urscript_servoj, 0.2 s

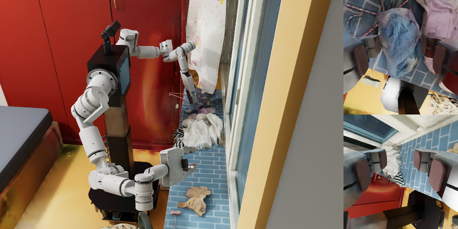R joints 134 -46 100 58 -90 103 -5, 526 -474 224, 41 79 -46, 13 -55 -82, 67. L joints 14 57 137 96 -66 -117 108, 509 325 34, 25 2 -97, 36 -93 8, 102. Camera 532 -1624 1276, -8 82 -56, 100 10 0
servoj([2.3342, -0.7977, 1.7417, 1.0119, -1.5773, 1.7959, -0.0909]) # right
rq_move(86) # right
servoj([0.2425, 0.9931, 2.3930, 1.6768, -1.1535, -2.0439, 1.8900]) # left
rq_move(1) # left

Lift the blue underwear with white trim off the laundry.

rq_move(79) # right
servoj([0.2481, 0.9904, 2.3949, 1.6748, -1.1507, -2.0350, 1.8923]) # left
rq_move(2) # left
